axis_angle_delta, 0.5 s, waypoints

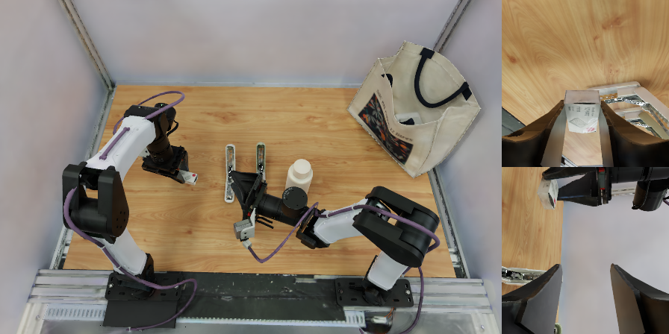R 241 68 175, 34 94 -3, 13 -1 99, 50. L 290 226 122, -1 0 -100, 97 -24 -1, 30. Camera -174 10 970, 50 2 -86, 2 -100 -1

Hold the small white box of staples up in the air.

right position: 0.2 3.8 -3.6; rotation: -0.15 -0.75 0.64 8.8; gripper: 5.0
left position: 0.0 0.0 0.0; rotation: -0.09 -0.56 -0.82 0.1; gripper: 2.8
